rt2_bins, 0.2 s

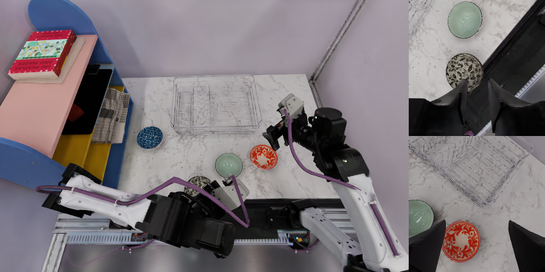R 259 -205 274, 76 50 -41, 61 -77 19, 84. L 28 3 257, 62 -46 -63, -73 -64 -25, 27. Camera -112 13 858, 50 3 -87, 0 -100 -3

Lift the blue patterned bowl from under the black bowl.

0 128 128 128 128 128 128 0 144 142 160 129 131 134 171
